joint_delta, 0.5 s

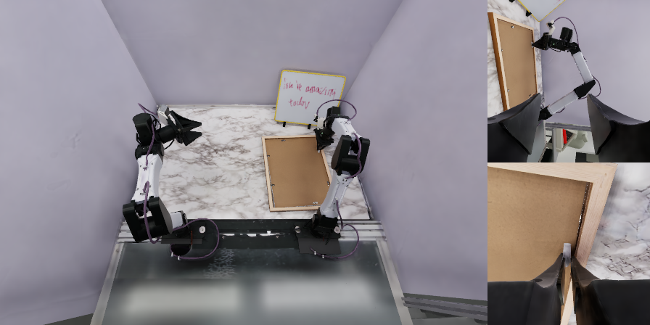R joints -11 125 99 -50 -5 -21, 438 -386 33, 26 5 -96, 18 -98 -1, 9. L joints 14 71 58 -1 66 -73, 328 214 326, 61 -78 -12, 2 -13 99, 59. Camera -187 38 959, 49 -1 -87, 0 -100 1

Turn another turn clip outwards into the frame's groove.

R503490504481501505515 L500500500500500500501
